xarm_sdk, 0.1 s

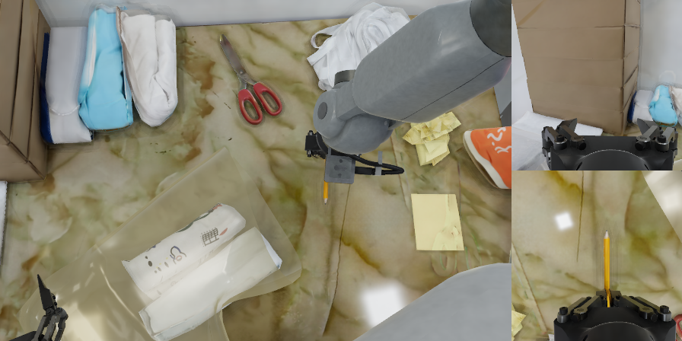R 401 -329 42, 17 -13 -98, 59 81 0, 7. L 420 214 206, 96 -14 -25, -15 -99 -2, 89. Camera 119 -5 1056, 30 -18 -94, -52 -85 0
right.set_servo_cartesian([400.9, -329.3, 41.7, -179.9, 12.4, 144.0])
right.set_gripper_position(63)
left.set_servo_cartesian([419.6, 214.1, 205.6, -175.1, -75.2, -13.3])
left.set_gripper_position(850)

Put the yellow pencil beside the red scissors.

right.set_servo_cartesian([435.2, -316.8, 41.4, -179.7, 12.9, 149.1])
right.set_gripper_position(0)
